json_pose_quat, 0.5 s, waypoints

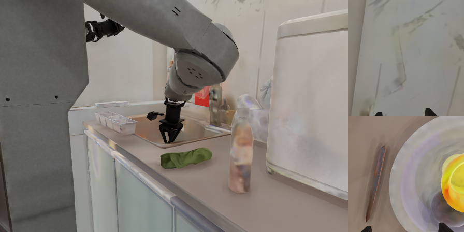R 461 24 725, -8 11 -99, 82 57 -1, 46. L 417 347 1220, 93 21 30, 17 -97 16, 30. Camera -10 -785 1002, 51 84 -18, 85 -52 0
{"right": {"position": [0.461, 0.024, 0.725], "rotation": [0.060, -0.462, -0.884, -0.028], "gripper": 0.046}, "left": {"position": [0.417, 0.347, 1.220], "rotation": [0.022, -0.582, -0.116, -0.805], "gripper": 0.030}}

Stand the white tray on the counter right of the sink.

{"right": {"position": [0.393, 0.073, 0.810], "rotation": [0.011, -0.286, -0.958, -0.013], "gripper": 0.036}}
